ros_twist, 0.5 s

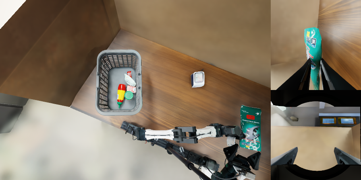R 169 -237 448, 81 7 58, 6 -100 4, 103. L 278 -403 148, 11 -94 -31, -5 31 -95, 23. Camera 92 328 1199, 17 7 -98, 41 -91 0

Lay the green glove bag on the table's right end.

right_twist: {linear: {x: 0.000, y: 0.000, z: 0.000}, angular: {x: 0.00, y: 0.00, z: 0.00}}
right_gripper: {position: 0.103}
left_twist: {linear: {x: -0.047, y: -0.071, z: -0.084}, angular: {x: -0.03, y: -0.02, z: -0.13}}
left_gripper: {position: 0.000}
